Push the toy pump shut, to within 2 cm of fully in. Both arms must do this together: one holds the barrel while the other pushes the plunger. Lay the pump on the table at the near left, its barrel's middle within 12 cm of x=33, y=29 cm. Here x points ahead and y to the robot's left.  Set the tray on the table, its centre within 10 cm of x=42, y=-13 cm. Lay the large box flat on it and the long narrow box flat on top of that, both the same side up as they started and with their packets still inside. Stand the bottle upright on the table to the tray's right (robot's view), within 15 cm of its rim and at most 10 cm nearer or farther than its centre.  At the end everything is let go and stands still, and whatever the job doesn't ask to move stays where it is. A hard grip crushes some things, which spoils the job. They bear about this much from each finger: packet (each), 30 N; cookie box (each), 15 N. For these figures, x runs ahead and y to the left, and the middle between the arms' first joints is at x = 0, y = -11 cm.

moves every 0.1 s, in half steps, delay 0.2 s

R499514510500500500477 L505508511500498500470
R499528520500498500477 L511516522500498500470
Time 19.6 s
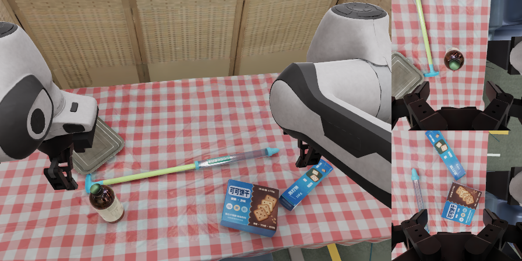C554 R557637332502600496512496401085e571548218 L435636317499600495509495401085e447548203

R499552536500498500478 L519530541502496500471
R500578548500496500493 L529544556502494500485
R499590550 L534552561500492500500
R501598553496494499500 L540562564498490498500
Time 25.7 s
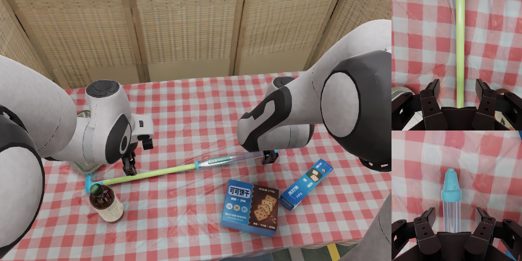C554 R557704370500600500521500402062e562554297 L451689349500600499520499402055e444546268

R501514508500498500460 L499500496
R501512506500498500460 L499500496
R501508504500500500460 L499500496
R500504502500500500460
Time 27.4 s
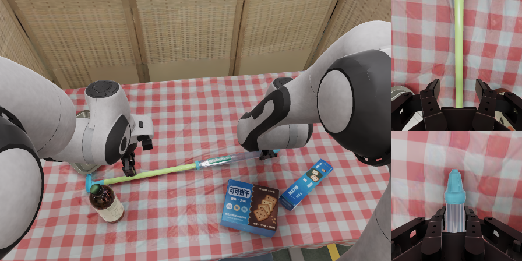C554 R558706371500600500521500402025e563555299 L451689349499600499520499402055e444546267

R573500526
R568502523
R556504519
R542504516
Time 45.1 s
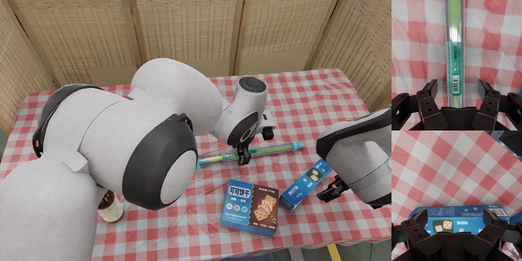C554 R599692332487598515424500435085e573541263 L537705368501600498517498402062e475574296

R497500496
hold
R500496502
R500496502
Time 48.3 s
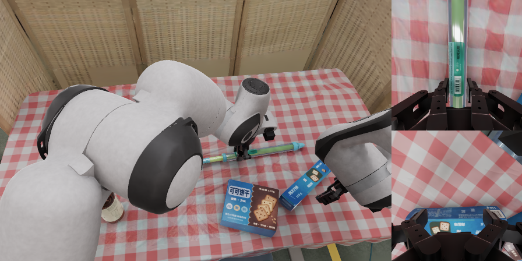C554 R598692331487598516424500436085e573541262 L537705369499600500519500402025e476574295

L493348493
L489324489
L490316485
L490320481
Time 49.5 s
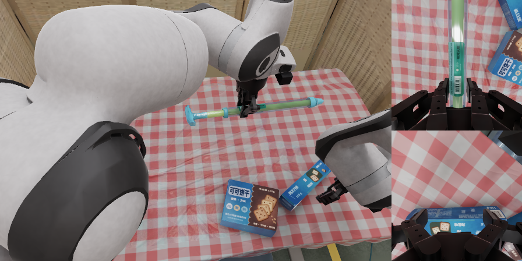C554 R599692331487598516423500436085e573541262 L531647371497600503517504401025e464553276

L423498441493516495490
L423496441495516493490
L415494442497518492490
L430490450497514492490
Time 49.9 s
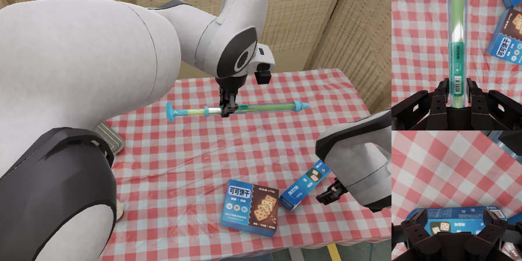C554 R599692331487598516423500436085e573541262 L518645368496600501510501400025e459549270

L422490449497514492490
L420490451499514492490
L412492450499516490490
L430492452499514490490
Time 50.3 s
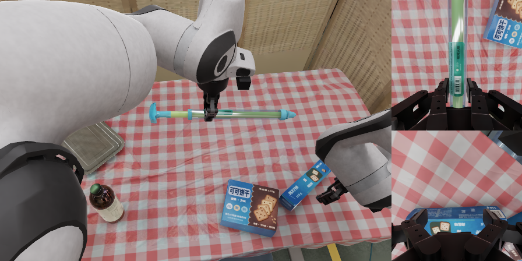C554 R599692331487598516423500436085e573541262 L507645365495600500503500400025e455546264

L426492452499514490490
L422492449499516490490
L416494449499516490490
L432494453499514490490
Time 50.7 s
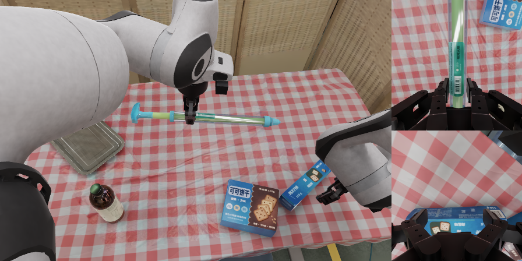C554 R599692331487598516423500436085e573541262 L495645362495600500496500400025e452543258

L430494452499514490490
L428494452499514490490
L418494451499516490490
L433494457500512488490
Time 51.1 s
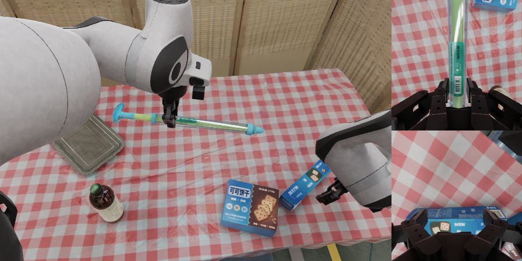C554 R599692331487598516423500436085e573541262 L483645359494600500490499401025e449542253

L431494455502514488490
L429494454502516488490
L422496451502516488490
L437496455502514488490
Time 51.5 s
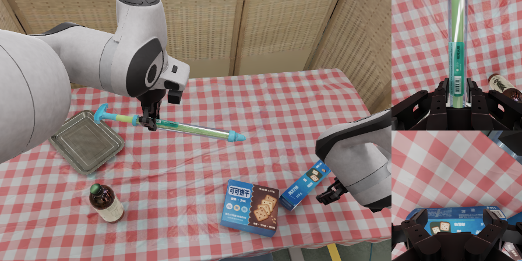C554 R599692331487598516423500436085e573541262 L471645356494600499483498401025e446541248

L433496455501514490490
L431496455501516490490
L421496453501518490490
L437496457503514490490
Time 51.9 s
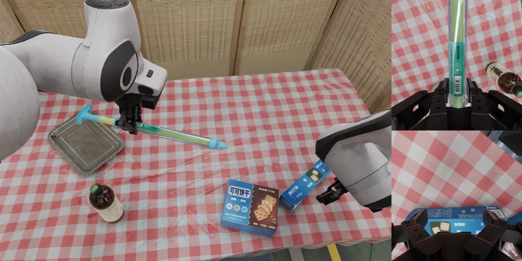C554 R599692331487598516423500436085e573541262 L459644353495600499477498403025e444540243

L431496457503514492490
L429496454503516492490
L419498453503518494490
L435498457503516494490
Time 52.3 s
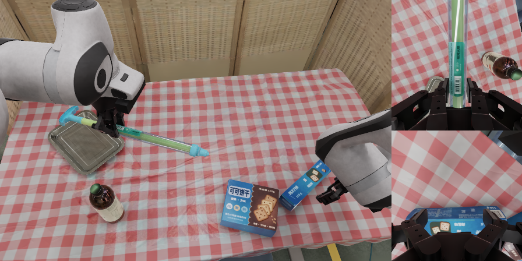C554 R599692331487598516423500436085e573541262 L448644350497600498472498404025e442540239

L431500457503516494490
L429500456503518494490
L421500455503520494490
L439500460503516494490
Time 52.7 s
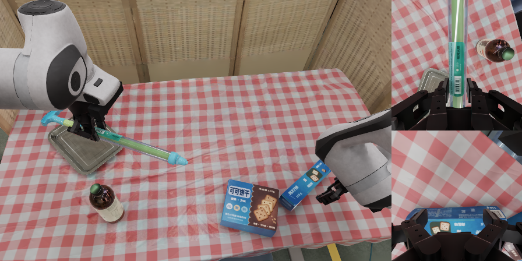C554 R599692331487598516424500436085e573541262 L436644348497600498466497406025e440540236

L437498457503516492490
L433498457503518494490
L423500454503520494490
L441500458503516492490
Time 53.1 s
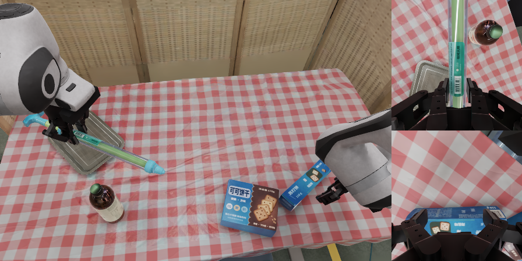C554 R599692331487598516424500436085e573541262 L424644345497600499460497409025e439540234

L441500456503516492490
L439500458503518492490
L429500456503520494490
L445500460503516494490
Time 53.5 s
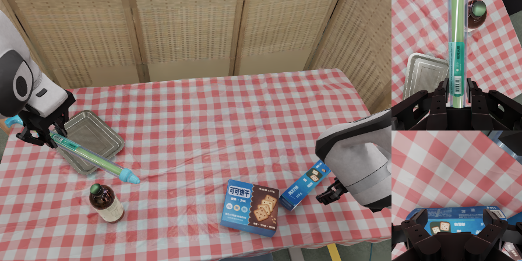C554 R599692331487598516424500436085e573541262 L412644342497600499454497411025e437541233

L442500462503516492490
L438500464503518492490
L428500464503520494490
L441498470505516495490
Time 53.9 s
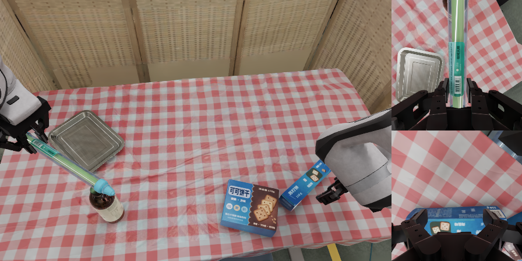C554 R599692331487598516424500436085e573541262 L400644338497600498448497414025e436541232

L445516475505516495490
L448536479503516494490
L442554478503516494490
L458582482501514494490
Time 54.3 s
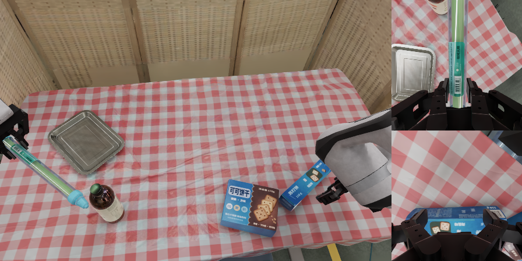C554 R599692331487598516424500436085e573541262 L389645334497600499443498418025e435541232

L476602487501510496490
L495614489501508494490
L507592493501506494490
L513590494501504492490
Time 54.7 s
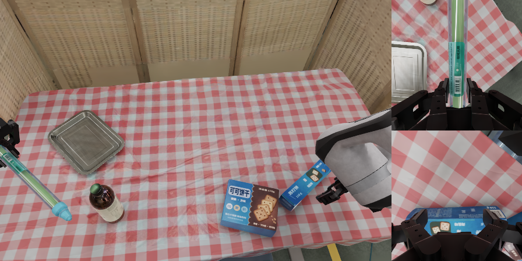C554 R599692331487598516424500436085e573541262 L381654332496600500439497421025e433541237

L515590496503502490490
L515598496505502491490
L515582494505502491490
L515586492503500492490
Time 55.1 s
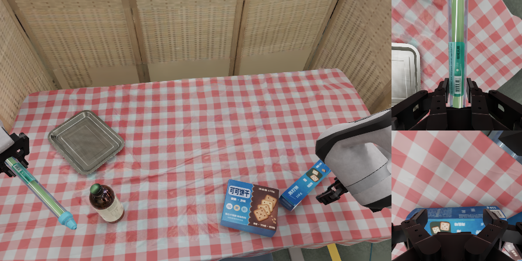C554 R599692331487598516424500436085e573541262 L381667332496600499438496422025e432541246

L515588494503500492490
L515596496503500492490
L513580496503502494490
L511584495
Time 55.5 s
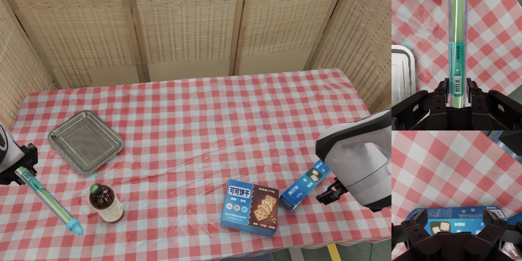C554 R599692331487598516424500436085e573541262 L381679332497600499438498422025e432543256

L512580498
L512576498
L511566495
L505556495
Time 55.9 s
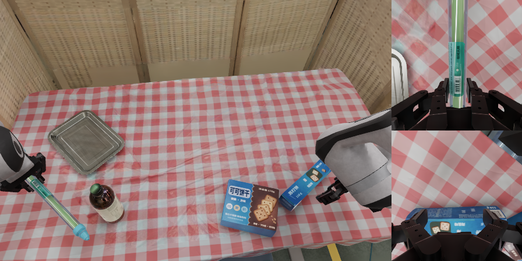C554 R599692331487598516424500436085e573541262 L382690332498600499437498422025e432547267

L501544494
L496534497
L494526499
L494518501
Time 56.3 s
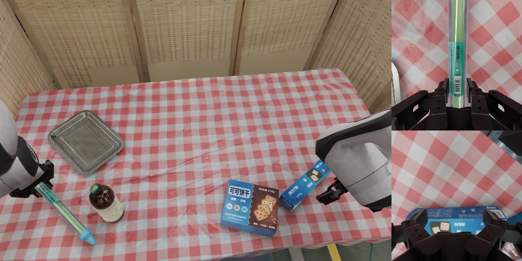C554 R599692331487598516424500436085e573541262 L383699331498600498437498423025e432550275

L496516501
L496516499
L498518500
L496520499
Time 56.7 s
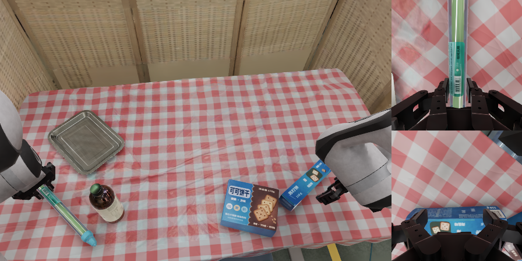C554 R599692331487598516424500436085e573541262 L383702332498600498437498423025e431552278

L496518499
L494512499
L494506499
L496502499
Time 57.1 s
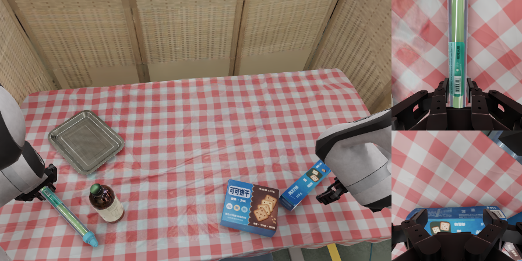C554 R599692331487598516424500436085e573541262 L383705332499600498437498423025e430553280

hold
L496500497504498499536
L498500498502498498536
L498500498502500500536
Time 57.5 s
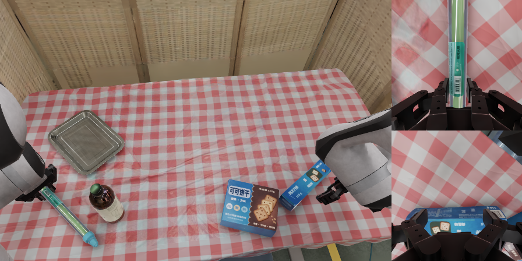C554 R599692331487598516424500436085e573541262 L383705332499600499437499422025e430553281

L500500498500500500529
L502500498500500500517
L504502499500500500506
L504502499
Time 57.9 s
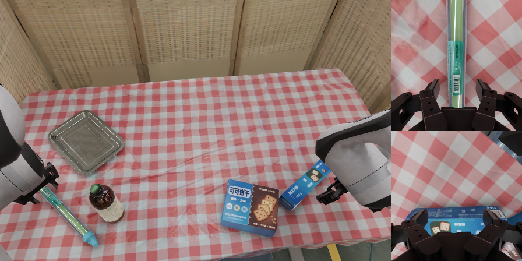C554 R599692331487598516424500436085e573541262 L382705332499600500437500422059e430553281

hold
hold
hold
hold
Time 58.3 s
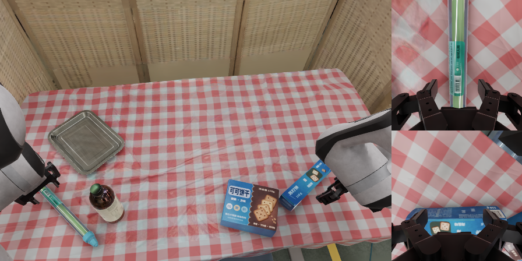C554 R599692331487598516424500436085e573541262 L382705332499600500437500422061e430553281

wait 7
R500518502 L499480504
R500534502 L499464508
R497562504500498500500 L496442528
R501586506 L494424548
R507588505497494494500 L495424552
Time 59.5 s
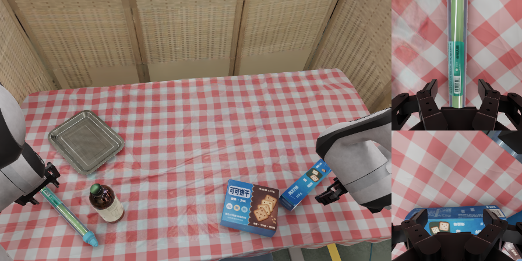C554 R598693331486597517423500436085e573541264 L382705332499600501437500422061e430553280

R514582504493496491500 L493432568
R514568504493498491500 L490444575
R512556504495498491500 L485454585494500499500
R512538504497500492500 L485468565492500501500
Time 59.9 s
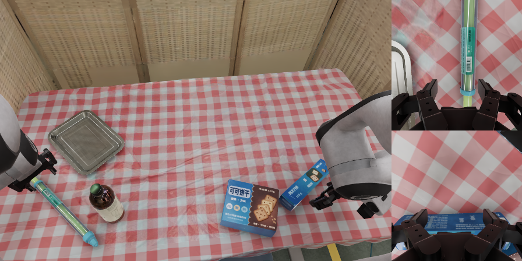C554 R597702331484597517424499435085e573545278 L381696340499600503436502423061e431551277

R510524501499500492500 L481482568492500501523
R510516499499500492500 L480494574490500503523
R510510497499500492500 L476498588490500503523
R509508495499500492500 L480502574490498503511
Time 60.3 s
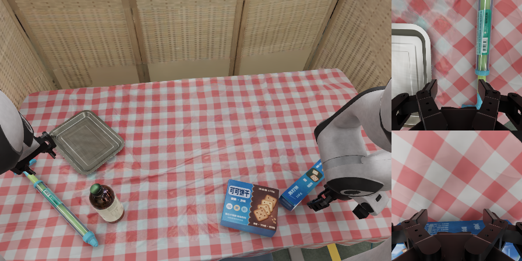C554 R597707332484597516425498434085e573548286 L380690351501600505435504424068e431552278

R504508499499500494500 L479504580490498503500
R497510504 L479504584492498503500
R493510509 L476502594492498501500
R495508509 L478500576492496501500
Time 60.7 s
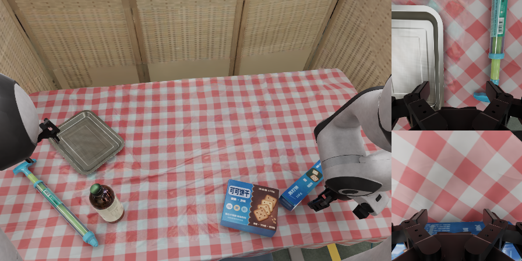C554 R598707332486598516425500434085e573548287 L378690362500600504434503425085e431556284

R493508519 L476500577492496501500
R492506527 L473502583492496501500
R490506533 L472502593494496499500
R490506527 L476502576494496499500
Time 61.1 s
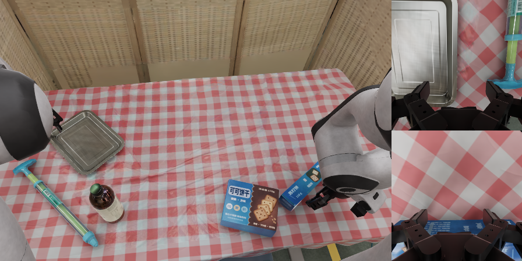C554 R597708334486598516425500433085e573548288 L377690373499600503434502425085e431561291

R492508527496506497500 L475504579494496499500
R494508529496510497500 L475506583494496501500
R493506535496512497500 L475506596494496501500
R494506529496510497500 L477504580494496501500
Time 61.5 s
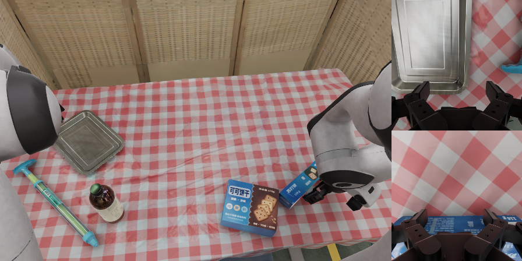C554 R595708338486598517425501434085e572549289 L375691384500600503433502426085e429567297

R492506529496512497500 L477510582494496501500
R492506529496516497500 L475514585494496501500
R492506527496518497500 L475514581494496499500
R489506535496522497500 L476520574494496501500
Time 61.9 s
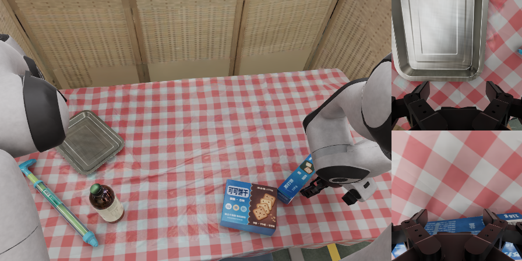C554 R595708343487598518421501438085e571550291 L373692396500600503433502426085e427575303

R489506541496524497500 L478526562494496501500
R488506545496528497500 L483520540496496501500
R486506549496528497500 L487510524496496501500
R488506547496528497500 L490498513496496501500
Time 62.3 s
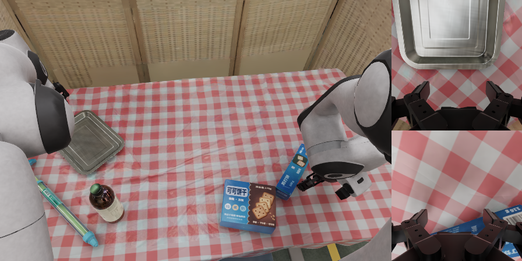C554 R594708347489598519415501447085e570551293 L371696405500600502432502427085e424585308

R488506543498526498500 L493488509496494501500
R491506535498522498500 L493484507496494501500
R494506527498518498500 L495484505494494501500
R495506524496516497500 L494488503496496501500
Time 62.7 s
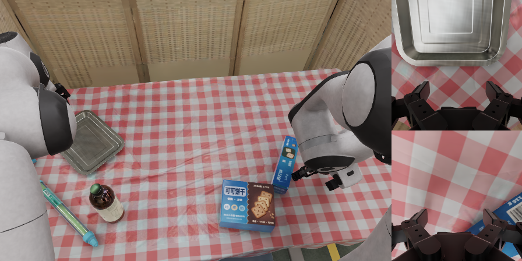C554 R592708354491598520409500458085e568553296 L370698407500600502432502426085e423588310

R495504522496516497500 L492494501
R495504520496514497500 L492502499
R497504520499514496500 L494506497
R499504520499512496500 L498506498
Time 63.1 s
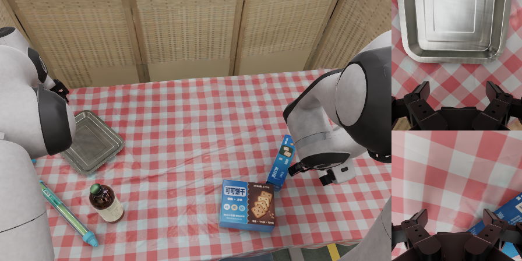C554 R590708357492598520406500465085e567554297 L370696408500600501434501425085e423588310

R502504514499510496500
R503504510498508498500
R503504506 L502496500
R503502504 L502496500
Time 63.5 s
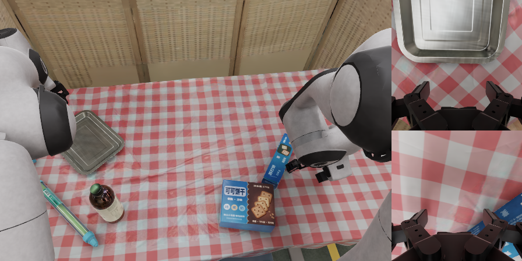C554 R590708359493598520405500469085e566554298 L369697407499600500434500425085e422589310

R504502503 L502496500
R504502503
R504502503
R504502503
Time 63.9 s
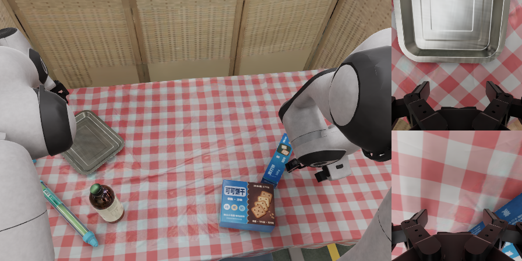C554 R590708359494598520404500470085e566554298 L369697407499600500434500425085e422589310

hold
hold
hold
hold
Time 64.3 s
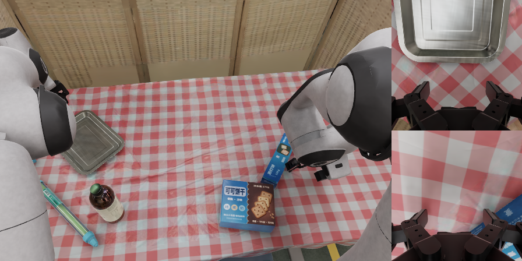C554 R590709360495598520404501471085e565555299 L369697407499600500434500425085e422589310

hold
R496498487498496500500 L504510499
R489498476494496497500 L506524501
R480496453490492497500 L510548501500502500500
R469496431486490496500 L510570501
R467494425488490496500 L504574503
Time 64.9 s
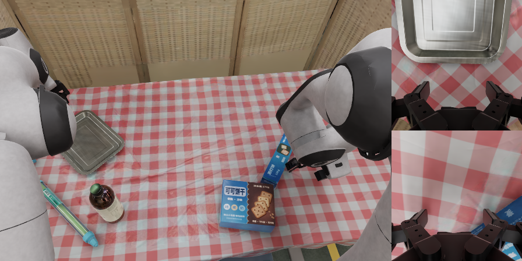C554 R590709360495598518405501470085e565555299 L370697408500600500434500425085e423590310

R469486429490492499500 L497570504
R479480449496494499500 L493550505
R485480460 L491528509
R490480470 L497514504
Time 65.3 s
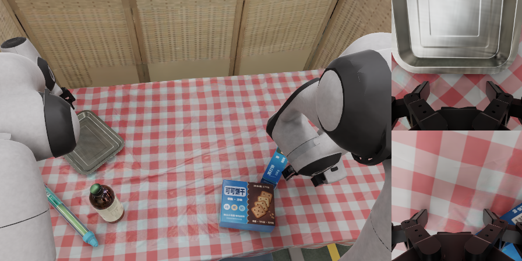C554 R587711353498599512406502466085e562554298 L372706407500600499433499426085e422593312

R493480479 L504508499
R487480490499500504500 L515508482504496503500
R480480499 L523510463502490502500
R466482516497500504500 L535508436502480502500
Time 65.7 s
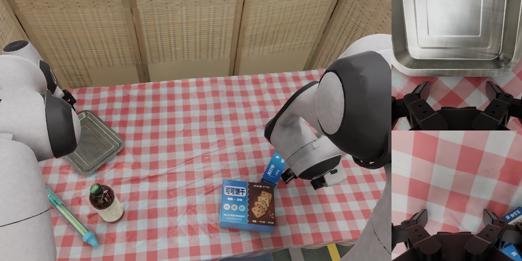C554 R586710351498599511407502464085e561554297 L373707407500600499433499426085e423593312

R454486528496500503500 L541502417502472502500
R446490539492500503500 L553496402502468500500
R443492549492500503500 L558492395500464500500
R459496539494500503500 L545490415502472500500
